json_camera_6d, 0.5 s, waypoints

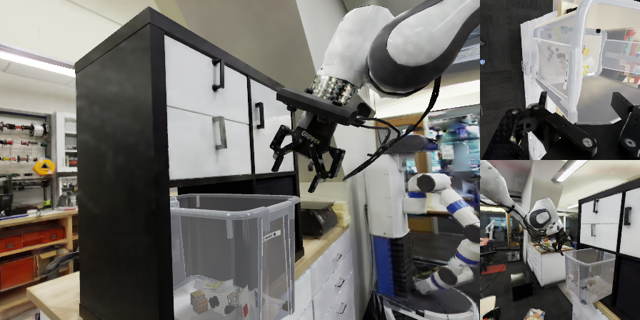R 111 47 508, -35 90 25, -73 -43 53, 88. Camera 408, -5 -100 5
{"arm": {"position": [0.111, 0.047, 0.508], "rotation": [-0.590, -0.005, -0.808, -0.729, -0.428, 0.535], "gripper": 0.088}}

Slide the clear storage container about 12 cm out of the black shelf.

{"arm": {"position": [0.136, 0.035, 0.492], "rotation": [-0.589, -0.004, -0.808, -0.729, -0.429, 0.533], "gripper": 0.088}}
